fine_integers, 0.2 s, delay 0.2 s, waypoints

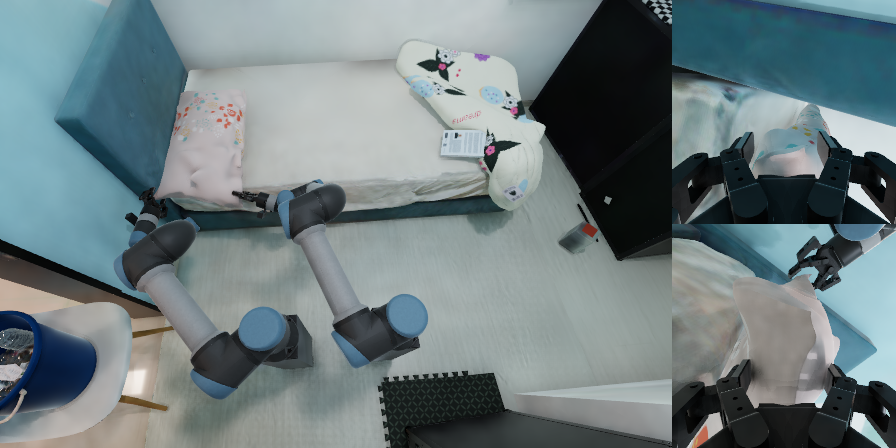R 684 418 23, 31 93 18, -59 3 81, 64. L 680 764 59, 96 6 -26, 24 27 93, 59. Camera -149 -3 1231, 46 -3 -89, -8 -100 -1
68425,41828,2285,-2373,16423,17914,6431,67985,76446,5876,11363,15768,9412,5897

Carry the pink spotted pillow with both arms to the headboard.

68316,41976,2214,-2391,16426,17909,8479,67990,76176,5823,11315,15853,9445,8500
